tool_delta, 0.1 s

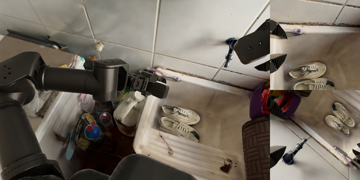R 335 390 304, 14 94 29, -38 -22 90, 52. L 117 687 369, 62 73 28, -31 56 -76, 31. Camera 751, 0 89 45, 100 0 0

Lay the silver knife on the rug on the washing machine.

R500500500500500500501 L472495487511501505494
